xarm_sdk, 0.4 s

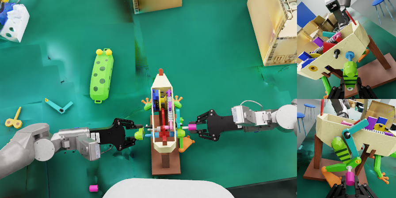R 412 -98 82, 6 97 -25, 97 0 23, 17. L 397 61 107, 14 -97 -21, -80 1 -60, 24. Camera 7 -6 1010, 48 3 -88, -4 -100 -6
right.set_servo_cartesian([411.7, -97.8, 82.4, 136.7, -70.2, 131.7])
right.set_gripper_position(203)
left.set_servo_cartesian([397.0, 61.0, 106.8, -109.5, -50.8, -156.4])
left.set_gripper_position(294)

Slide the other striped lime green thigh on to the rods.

right.set_servo_cartesian([411.7, -97.6, 82.5, 136.8, -70.2, 131.7])
right.set_gripper_position(2)
left.set_servo_cartesian([396.2, 55.1, 107.1, -109.4, -50.9, -156.5])
left.set_gripper_position(143)
